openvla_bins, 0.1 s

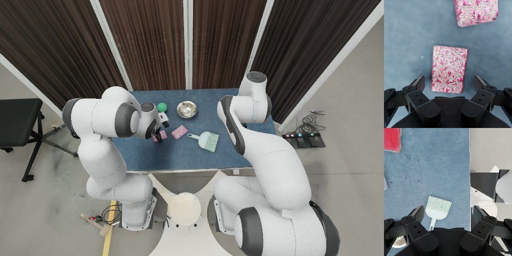R 227 -13 956, 1 50 86, -2 86 -50, 85. L -222 50 1238, -1 47 88, 49 77 -41, 85. Camera 1133, 0 -48 -88

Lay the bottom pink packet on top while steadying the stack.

128 128 128 128 128 128 255 128 128 128 128 128 128 255
